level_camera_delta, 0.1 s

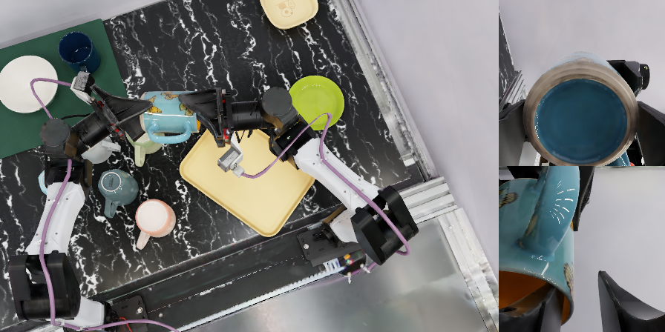R -127 973 338, -99 -4 -10, 4 -100 1, 29. L -211 1022 341, 80 0 60, 0 -100 0, 85. Camera 1306, 0 98 21, 100 0 0

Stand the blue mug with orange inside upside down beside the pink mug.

R518521501493501491499 L499504498498501502459
